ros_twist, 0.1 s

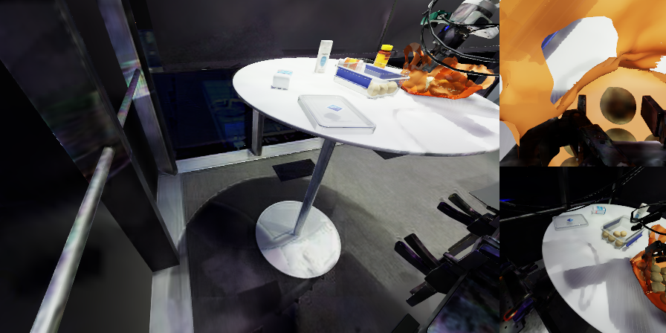R 610 -397 32, 20 27 -94, 52 -85 -13, 57. Camera 300 522 226, 63 -44 -64, -54 -84 4

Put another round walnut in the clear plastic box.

twist: {linear: {x: 0.003, y: 0.001, z: -0.004}, angular: {x: 0.00, y: 0.00, z: 0.00}}
gripper: {position: 0.057}
